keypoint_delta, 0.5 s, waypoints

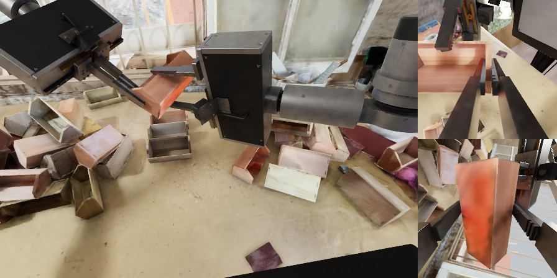R -73 169 311, -88 15 46, -21 -97 -8, 62. L -112 167 281, 78 57 -28, -44 17 -88, 6. Base. Head -9 43. Camera 446, 0 68 73, 100 1 0

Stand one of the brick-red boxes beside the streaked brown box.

R500499500504520501495483499 L500499500502498505497501494 E501499
